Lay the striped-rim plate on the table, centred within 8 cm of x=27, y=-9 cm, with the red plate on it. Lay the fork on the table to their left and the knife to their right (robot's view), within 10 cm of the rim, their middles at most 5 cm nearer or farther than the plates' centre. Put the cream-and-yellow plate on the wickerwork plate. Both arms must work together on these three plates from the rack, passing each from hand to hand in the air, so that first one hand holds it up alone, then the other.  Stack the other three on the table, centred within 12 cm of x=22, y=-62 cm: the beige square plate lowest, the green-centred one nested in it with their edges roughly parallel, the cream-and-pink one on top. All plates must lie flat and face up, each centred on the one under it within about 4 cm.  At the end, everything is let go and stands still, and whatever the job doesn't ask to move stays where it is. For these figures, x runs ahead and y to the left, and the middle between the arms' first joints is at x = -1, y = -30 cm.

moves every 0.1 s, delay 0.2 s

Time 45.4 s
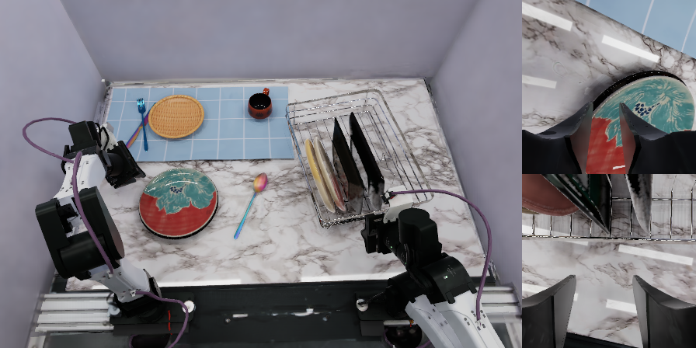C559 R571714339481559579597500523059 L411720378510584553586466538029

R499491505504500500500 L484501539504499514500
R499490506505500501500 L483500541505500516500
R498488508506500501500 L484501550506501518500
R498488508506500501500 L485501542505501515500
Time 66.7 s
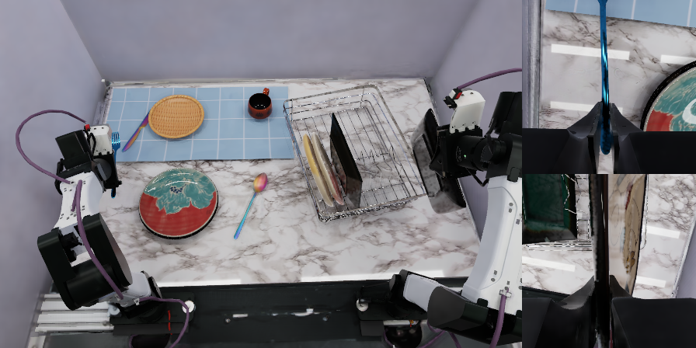C559 R591661354486574566598498522010 L398713373487577563599504516008

R527524486493506488490 L508514455498506496492
R529524485493506486490 L511519461499507496492
R531527484493506485490 L512529464499508496492
R531527485492506485490 L513533465498508495492
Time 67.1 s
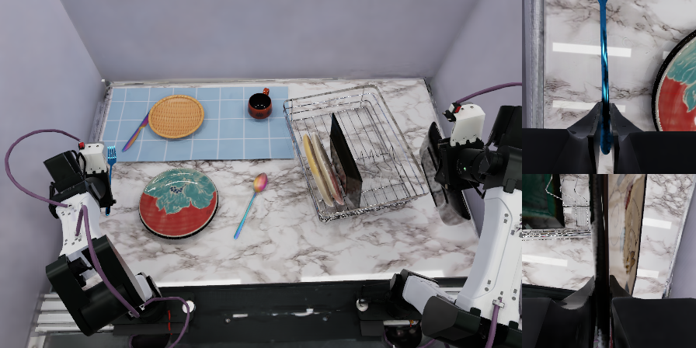C559 R595666349493577564598493519010 L396715361488576563599504513008

R533531480491507484490 L510538474499506496492
R535532479491508483490 L510539487502506497492
R532528483492507485490 L510534493502505497492
R533530480490507484490 L509532495501503496492
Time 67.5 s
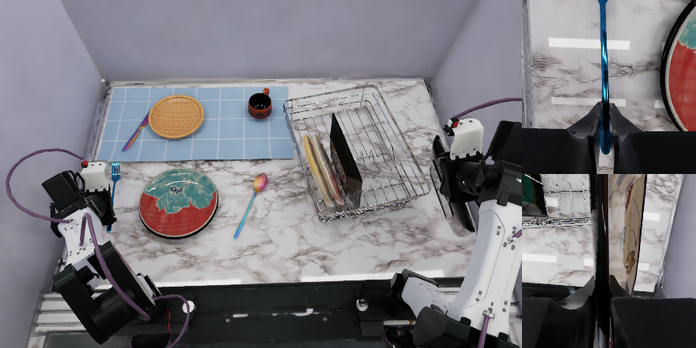C559 R599672345500578562598486517010 L397722352491578561599503510008

R535530481490507483490 L506526498502503497492
R536537478490507482490 L506521499503502498508
R536540475489508482490 L508518496502502497500
R535539477489508482490 L508507496502502497514
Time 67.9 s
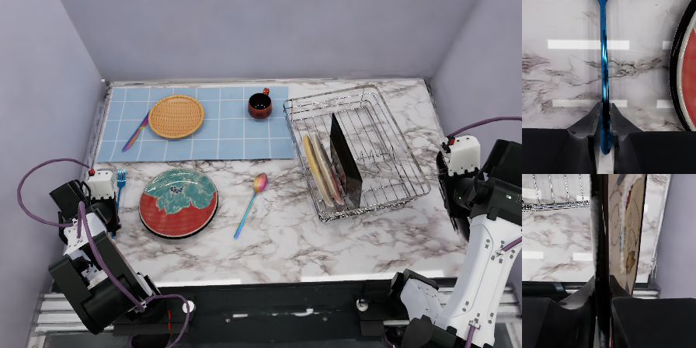C559 R604681339511580559597477513010 L398732352493578562600503507008

R533535480490507483490 L508499496501502496512
R529524487491506485490 L509500494500501496509
R526515491492506487490 L510493493500501495500
R523509493493505489490 L509486494500501495500
